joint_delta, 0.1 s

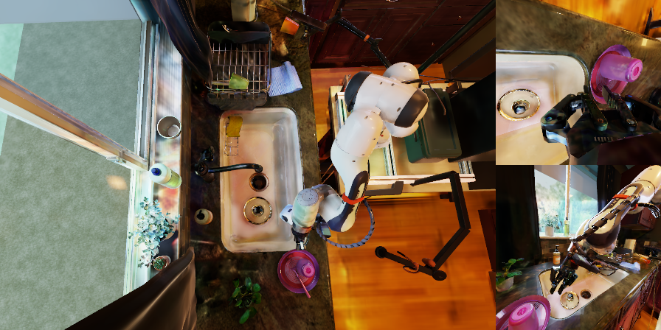R joints 14 27 40 -127 22 170 21, 356 536 74, -4 51 -86, -7 86 51, 35. Camera 569 446 1233, 0 -22 -98, -100 0 0

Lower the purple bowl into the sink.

R501502498500500502501499
